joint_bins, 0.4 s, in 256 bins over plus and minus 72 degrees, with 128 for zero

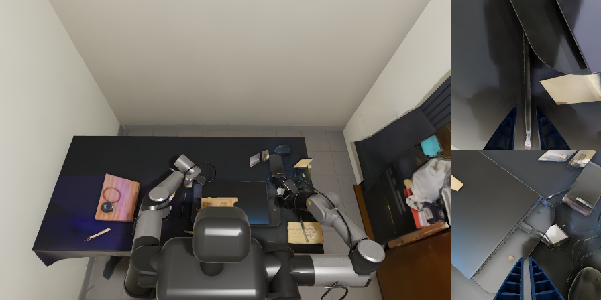R joints 0 -93 13 -112 83 -38 63, 368 -334 158, 40 35 -85, 66 -75 0, 6. L joints -73 21 -75 -34 -117 -57 -15, 554 191 17, 30 15 -94, -89 40 -22, 21. Camera -96 -41 1402, 51 0 -86, 1 -100 0

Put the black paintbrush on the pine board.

128 128 128 128 128 128 128 15 128 127 128 130 128 129 129 49
